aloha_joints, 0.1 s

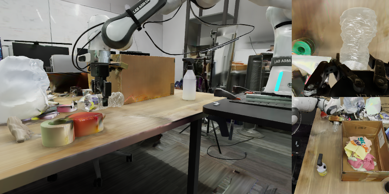R joints 48 65 -1 -65 -1 131 -40, 513 562 43, 0 0 -100, -100 4 0, 65. Camera -143 883 199, 74 -65 -18, -66 -75 0
[0.833, 1.132, -0.010, -1.131, -0.015, 2.280, -0.703, 0.80]

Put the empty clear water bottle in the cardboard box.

[0.836, 0.947, -0.011, -1.239, -0.018, 2.196, -0.704, 0.30]
